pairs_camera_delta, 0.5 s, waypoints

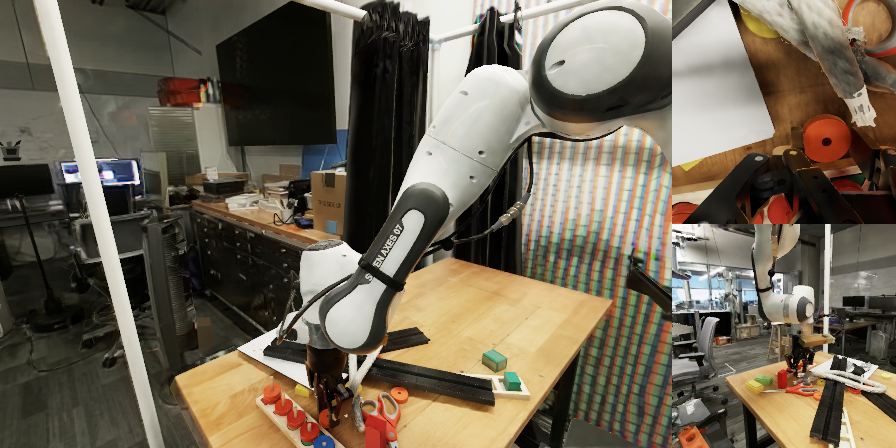R -14 369 637, 3 97 24, 55 18 -82, 36. Camera 530, -3 -97 -24

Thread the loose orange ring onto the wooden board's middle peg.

position x=-35 y=-66 z=-20 rotation rx=+0.9 ry=+23.8 rz=+6.1 grip=-35
